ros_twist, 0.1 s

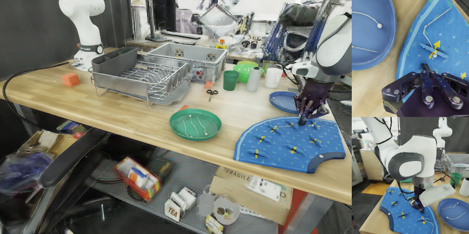R 503 -151 23, 0 -1 -100, -98 20 0, 1. Camera 179 524 414, 75 -38 -54, -44 -90 2

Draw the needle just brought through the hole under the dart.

twist: {linear: {x: -0.003, y: -0.028, z: -0.014}, angular: {x: 0.00, y: 0.01, z: 0.11}}
gripper: {position: 0.000}
